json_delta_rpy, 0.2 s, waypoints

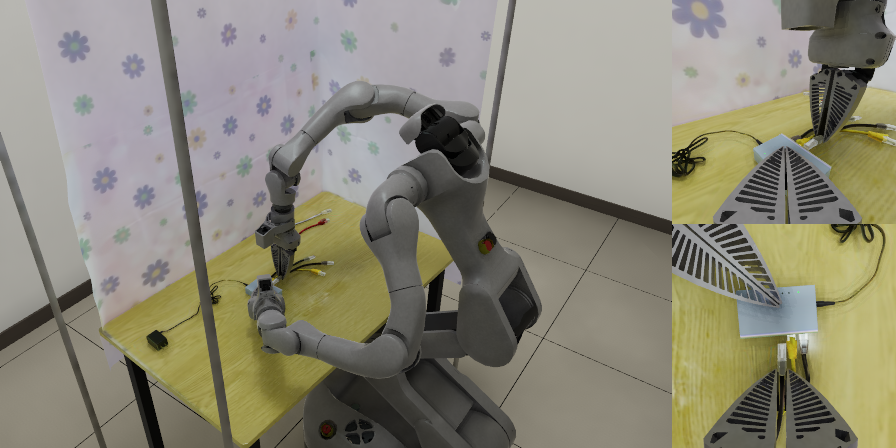R 421 96 26, 2 5 -100, 100 -9 1, 9. L 417 197 39, 69 -63 -35, -67 -74 0, 0. Camera -584 1223 1241, 48 -67 -56, -82 -58 0

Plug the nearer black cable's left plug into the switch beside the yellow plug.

{"right": {"position": {"x": -2.0, "y": 5.8, "z": -3.1}, "rotation": {"roll": 0.6, "pitch": 0.2, "yaw": 0.0}, "grip": 0.00}, "left": {"position": {"x": -3.9, "y": 2.0, "z": -8.0}, "rotation": {"roll": 0.6, "pitch": 1.1, "yaw": 0.1}}}
